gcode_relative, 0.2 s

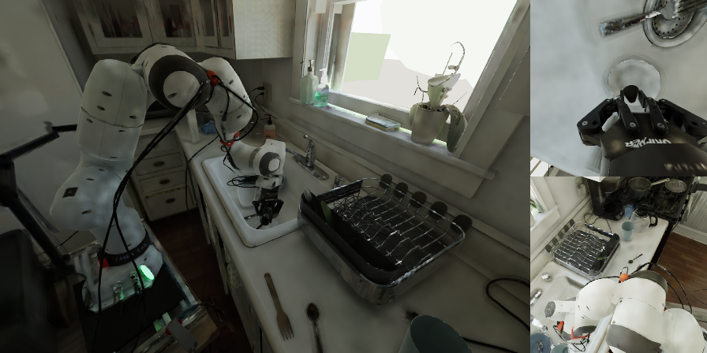R 462 -122 -103, -28 -12 -95, 90 -38 -22, 33. Camera -3 -599 553, 58 60 -54, 72 -70 0

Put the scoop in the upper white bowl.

G91 G1 X1.3 Y2.9 Z-8.1 A0.0 B0.0 C0.0 S0.3
